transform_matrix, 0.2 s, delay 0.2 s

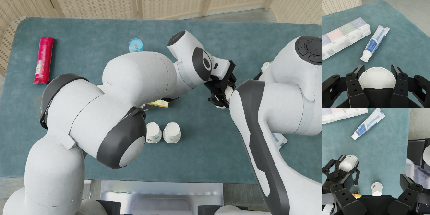R 329 -257 327, 0 1 -100, -100 1 0, 85. L 440 -243 124, -29 -66 -69, -90 43 -3, 50. Camera 51 -1 1100, 33 1 -94, 5 -100 1
right matrix: -0.008 -1.000 0.004 0.329 -1.000 0.008 0.013 -0.257 -0.013 -0.004 -1.000 0.327; gripper: 0.085
left matrix: -0.322 -0.901 -0.290 0.440 -0.617 0.432 -0.658 -0.243 0.718 -0.032 -0.695 0.124; gripper: 0.050

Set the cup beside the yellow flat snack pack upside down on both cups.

left matrix: -0.308 -0.898 -0.315 0.438 -0.635 0.441 -0.635 -0.238 0.709 0.005 -0.706 0.116
